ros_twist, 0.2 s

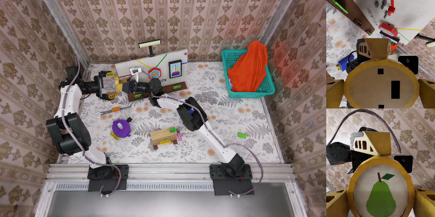R 381 251 231, -10 94 34, 70 30 -64, 66. L 379 268 236, 46 -79 -41, 67 1 74, 84. Camera -165 4 949, 49 2 -87, 0 -100 -3

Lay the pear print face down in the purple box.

right_twist: {linear: {x: 0.000, y: 0.000, z: 0.000}, angular: {x: 0.00, y: 0.00, z: 0.00}}
right_gripper: {position: 0.059}
left_twist: {linear: {x: -0.003, y: -0.002, z: 0.000}, angular: {x: -0.02, y: 0.04, z: -0.04}}
left_gripper: {position: 0.076}
